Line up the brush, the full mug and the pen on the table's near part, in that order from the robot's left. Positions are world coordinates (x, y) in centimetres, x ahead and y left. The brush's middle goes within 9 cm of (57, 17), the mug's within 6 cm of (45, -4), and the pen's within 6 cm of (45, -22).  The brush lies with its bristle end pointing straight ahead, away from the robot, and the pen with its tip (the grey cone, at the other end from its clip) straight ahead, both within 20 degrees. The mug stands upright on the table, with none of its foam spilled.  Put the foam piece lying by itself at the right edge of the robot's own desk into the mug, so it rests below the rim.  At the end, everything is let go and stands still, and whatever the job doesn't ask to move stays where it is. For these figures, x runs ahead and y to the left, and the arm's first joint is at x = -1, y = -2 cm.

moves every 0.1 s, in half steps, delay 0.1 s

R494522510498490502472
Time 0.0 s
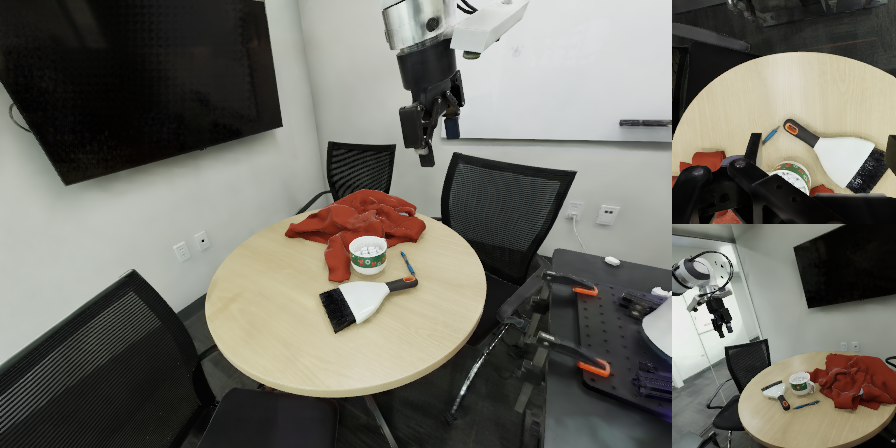C528 R537534368526596511433526431088e633449325

R489542523494480504472
R480580541490460506476
R475608559488446507486
R471632571488436509500
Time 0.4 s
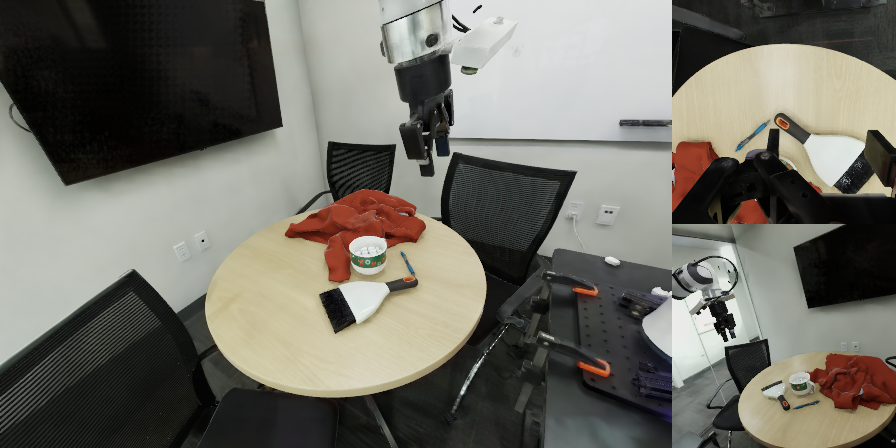C528 R534542371521597511443521421060e631449327

R471642577488432509500
R471646577490430508500
R469646577492430508500
R469646575496430508500
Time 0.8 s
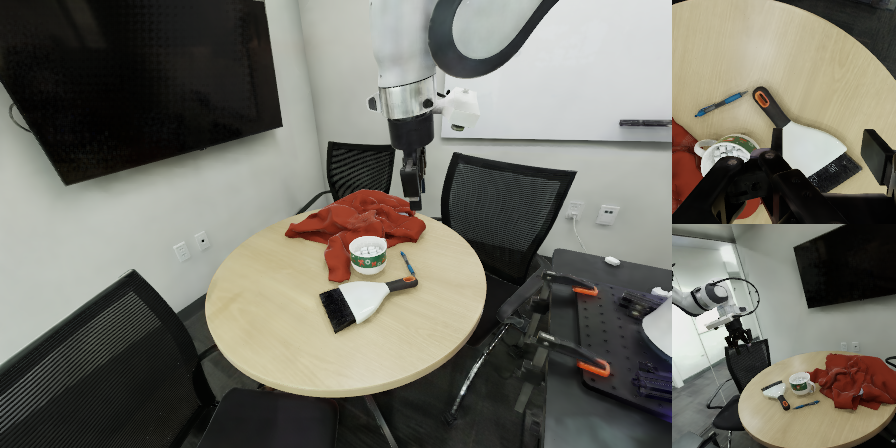C528 R530564381512599510471513405060e623450334

R467646574496432508500
R469648571498434508500
R469648569498438508500
R469652567500444508500
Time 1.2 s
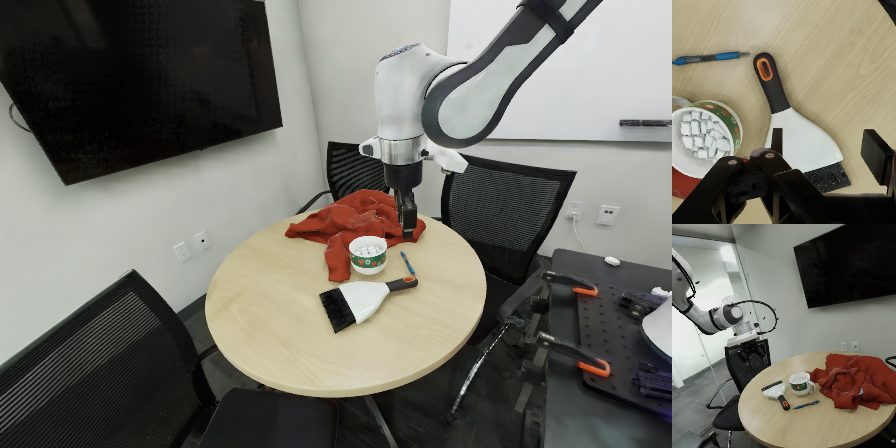C528 R525586391504599511502511401060e612454344

R469654565500448508500
R471652557502456506500
R470648553502462504500
R470622543502474504500
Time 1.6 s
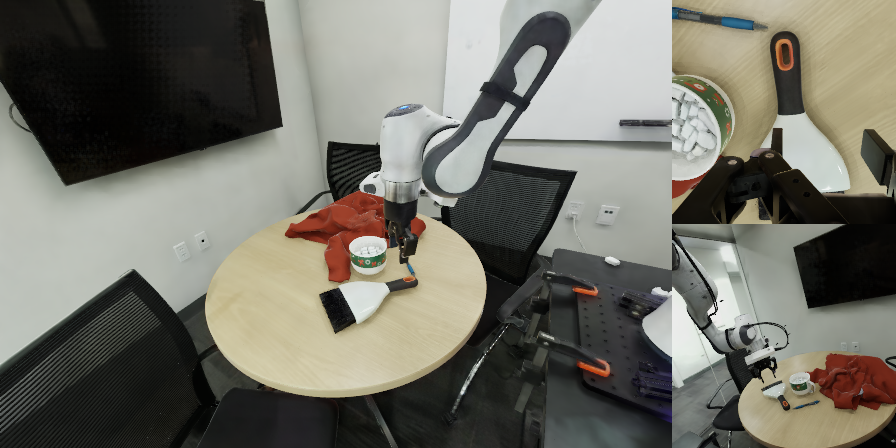C528 R524609398498599511523511403060e600463355

R472598537502482502500
R475560529502488502500
R479528525504492502500
R483506521504494502500
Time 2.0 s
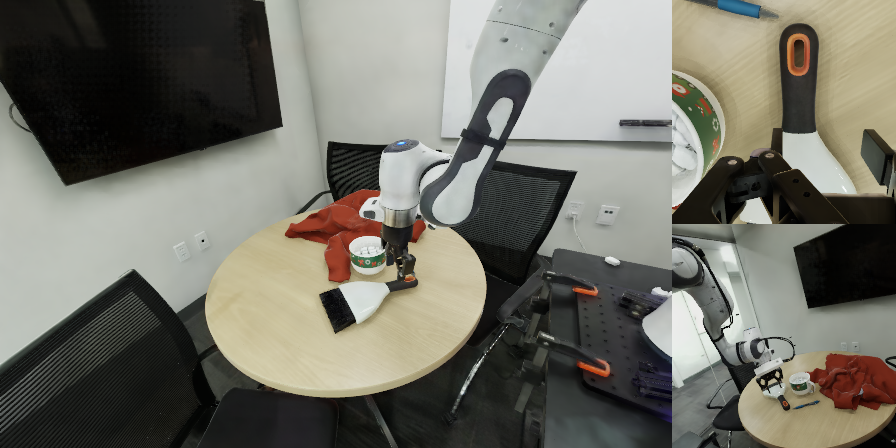C528 R522622400498599510529510405060e593470362

R485496517504494502500
R489494515504494502500
R491496512504494502500
R494498510
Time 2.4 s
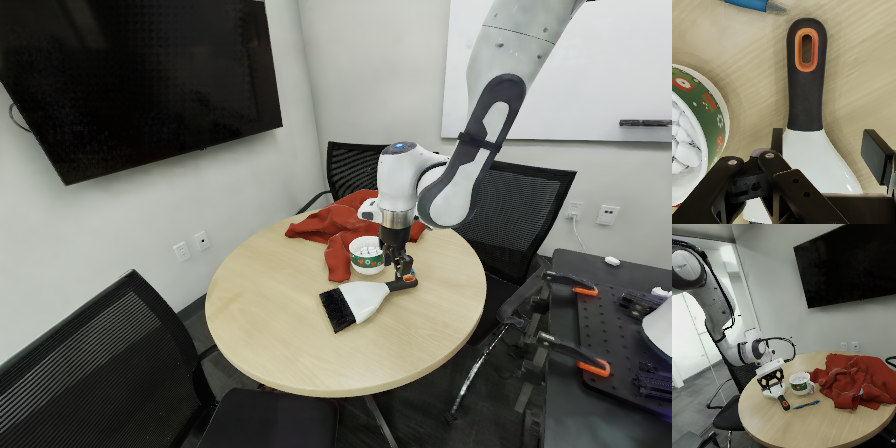C528 R521621401497599511530512405060e592471363

R496500508
R498502504
R498502500
hold
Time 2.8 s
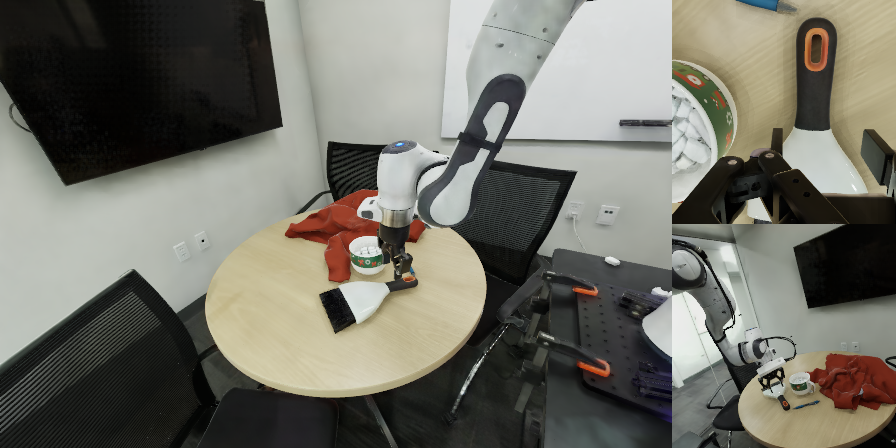C528 R520621403496599512531513406060e592471363

hold
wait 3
R500520502
R498540504
R498562506
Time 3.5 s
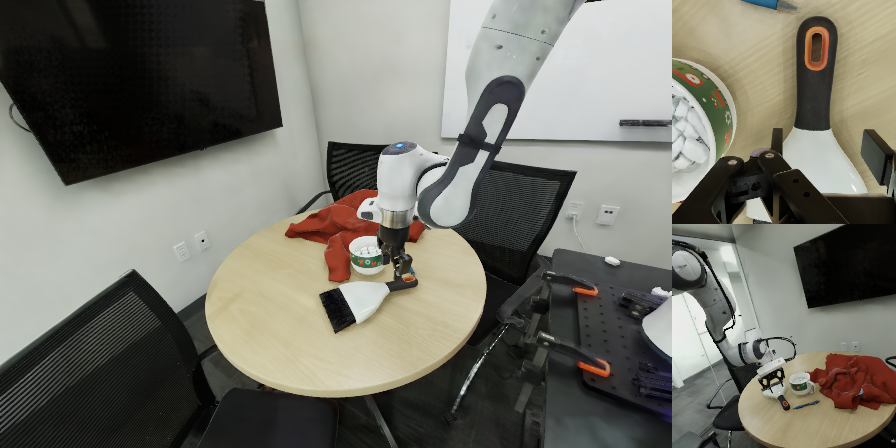C528 R520623403496599512532513406060e591473364

R496576508
R494574508
R492568506
R490556506
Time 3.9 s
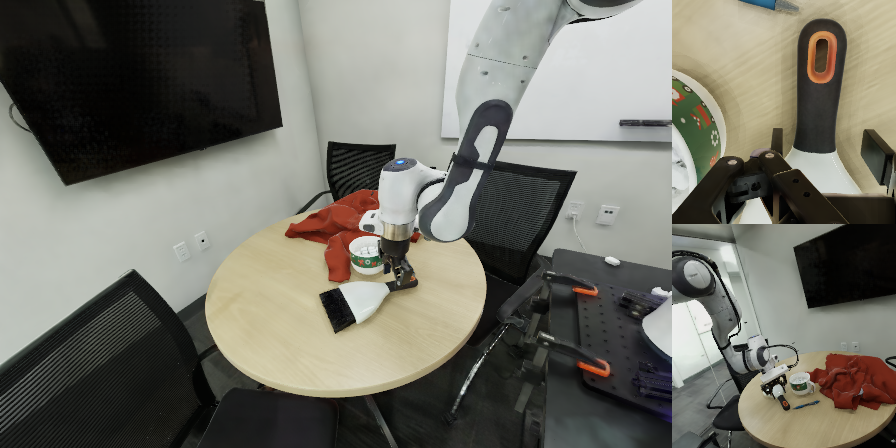C528 R521633404496599512533512406060e586479366

R490548506
R490530504
R492516502
R494506500
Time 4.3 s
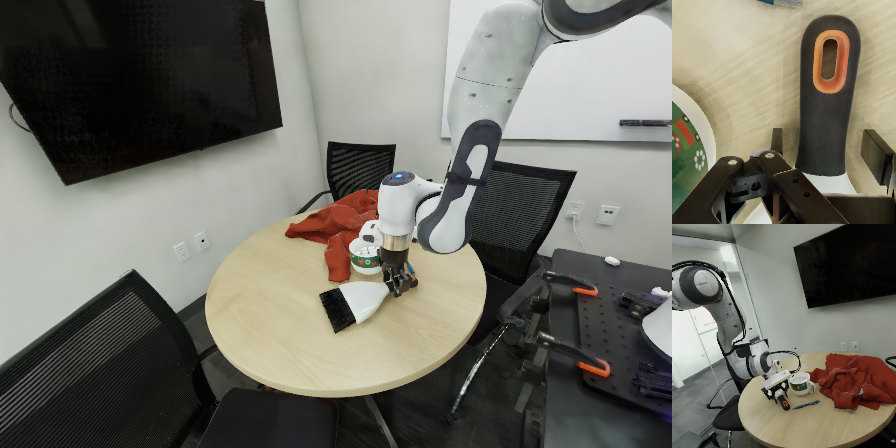C528 R520639404496599512533512406060e583483368

R496500500
hold
hold
hold
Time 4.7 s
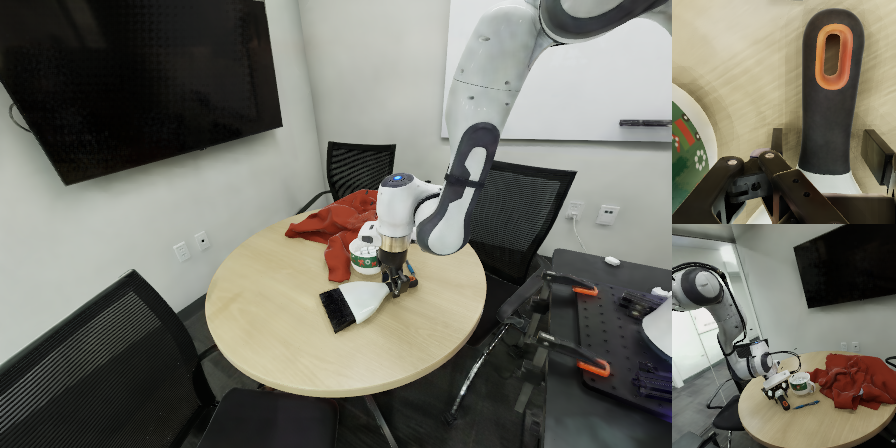C528 R519639404496599512531513406060e583484368

hold
R502500500500500500460
R502500500500500500460
R500500498500500500460
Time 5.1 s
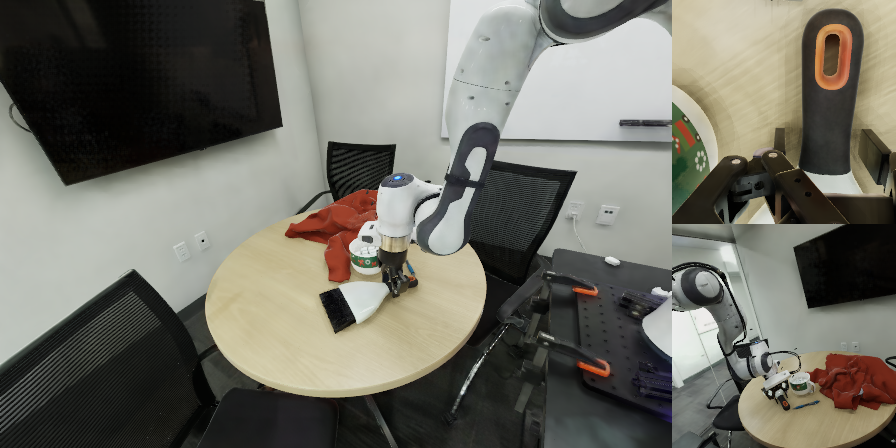C528 R520639405496599512531513406046e583484368

R500500498500500500460
R500500498500500500463
R500500498500500500463
R502500498500500500463
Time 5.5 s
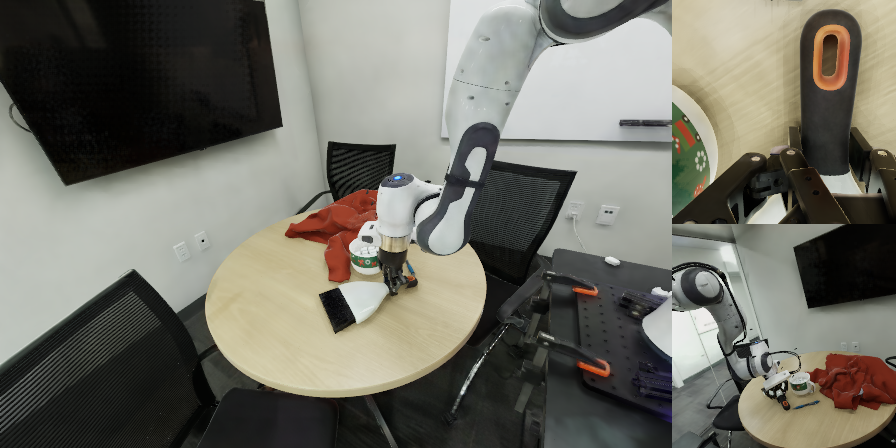C528 R520639405496599512531513406037e583484368

R502500498
R502500498
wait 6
R502476494
R501454488498502500490
R486432455498524500490
R472412423496546498490
R459418390496568496490
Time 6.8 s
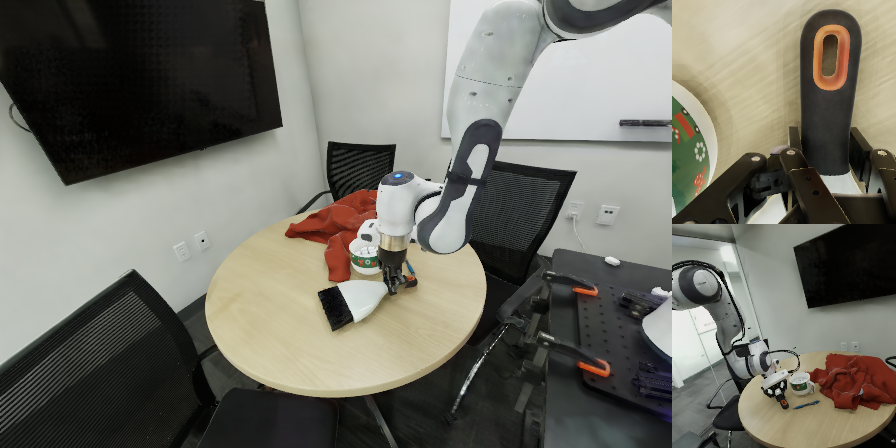C528 R517635401496599512523513403037e583481364

R452432366496580496490
R450456358496588496490
R452474364498592496490
R456496378500590494490
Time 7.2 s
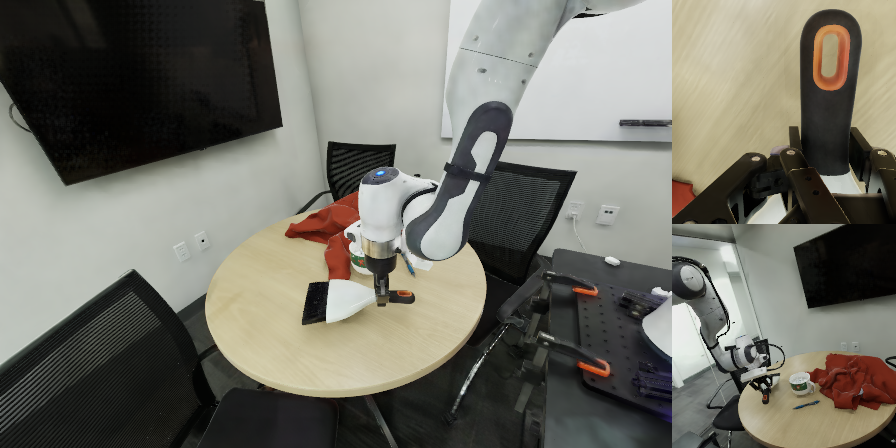C528 R508629380500599511482511402037e580477352

R453512392500588494490
R461532428500568494490
R470550459500548494490
R484554491500528494490
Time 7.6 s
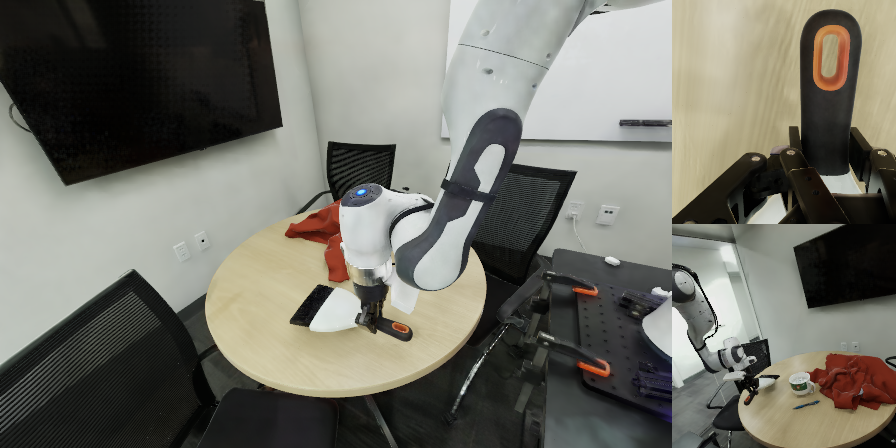C528 R503632364505599511449512415037e575479342

R492552510498516494490
R493534512498508496490
R488516509498506498490
R486504503
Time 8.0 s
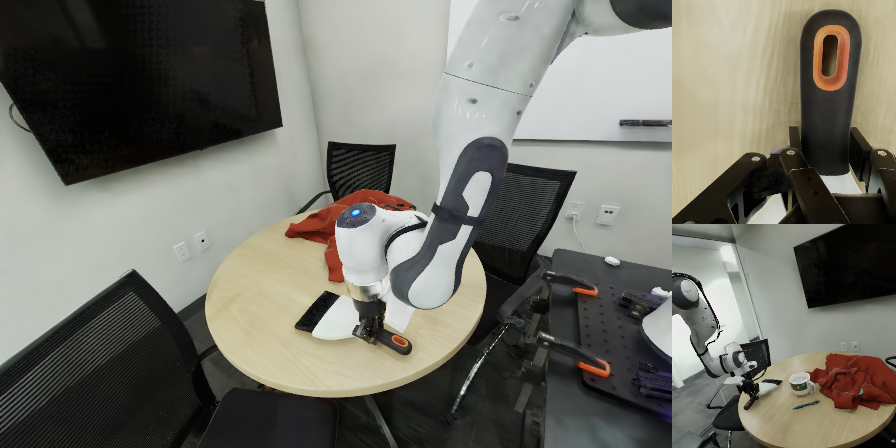C528 R504639365508599512444514418037e571484341

R484496501
R486496501
R488496501
R492498498
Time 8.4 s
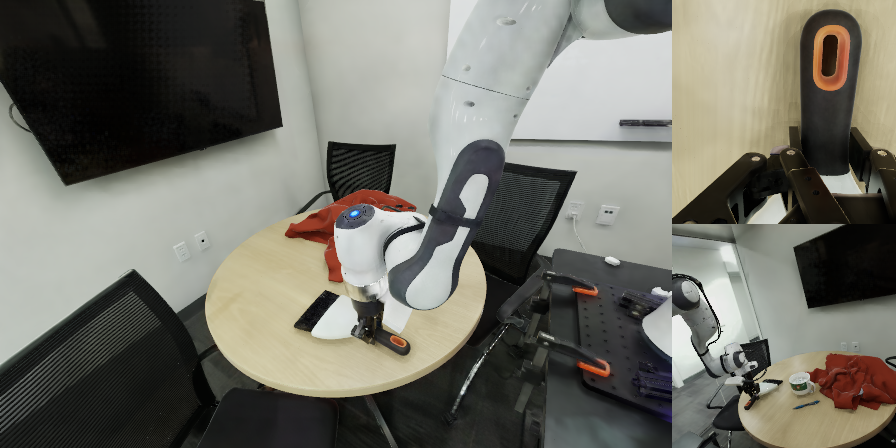C528 R503638365507599511443513419037e571484342

R496500498
hold
hold
hold
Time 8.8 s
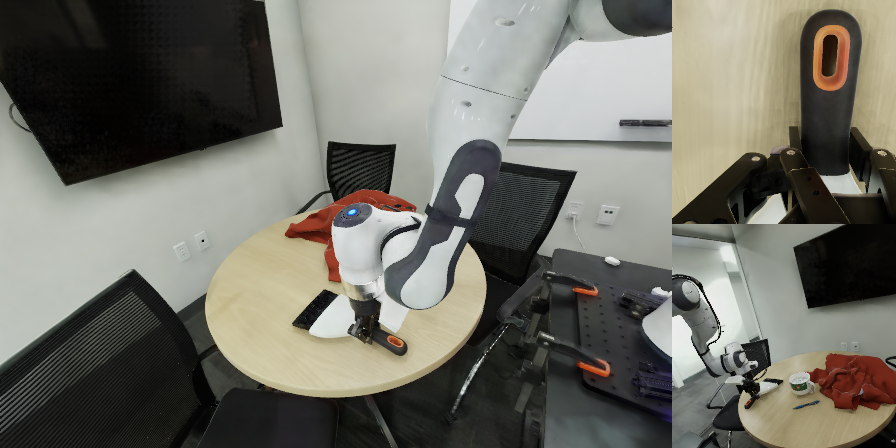C528 R502638365507599511442513419037e570485342

hold
hold
hold
hold
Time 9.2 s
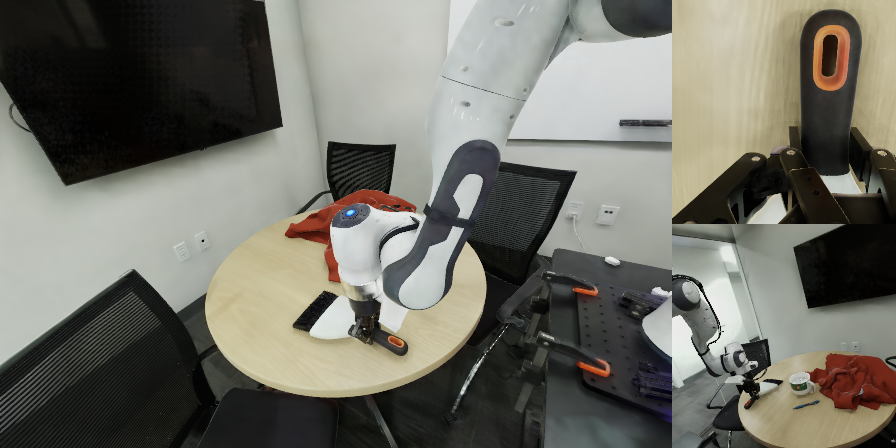C528 R502638365508599510443513419037e570485342

hold
hold
R500498502500500500523
R500498502500500500523
R500498502500500500523
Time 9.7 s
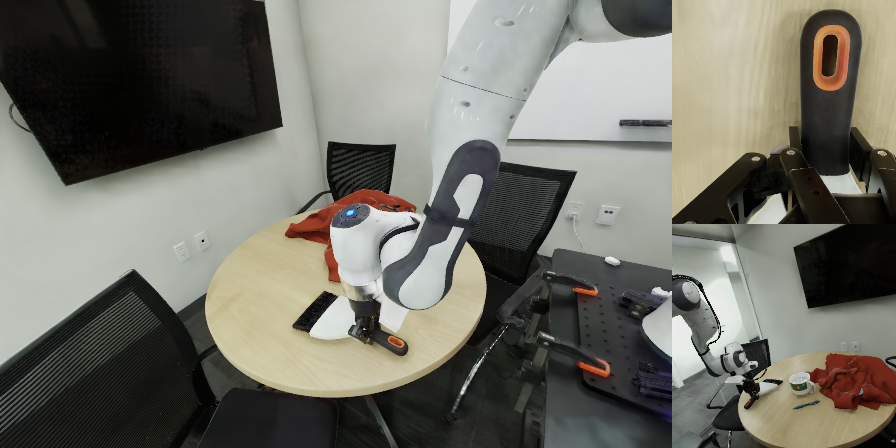C528 R502638365508599510443513419044e570485342

R502500500500500500516
R504500500498500500506
R506500500
R506500500
